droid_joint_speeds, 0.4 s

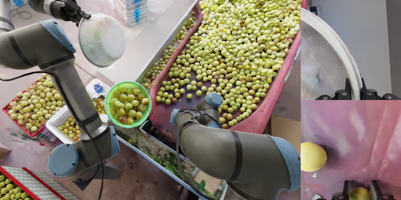R joints -60 -136 -103 -40 104 55, 527 -32 16, -24 11 -96, -45 -89 1, 32. L joints -26 -137 -46 -183 52 93, 478 553 525, 23 -97 9, -2 9 100, 13. Camera 146 -44 1049, 33 26 -91, 62 -79 0

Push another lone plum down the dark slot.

[0.08, 0.05, -0.13, 0.11, 0.01, 0.09, 0.63, 0.00, 0.00, 0.00, 0.00, 0.00, 0.00, 1.00]
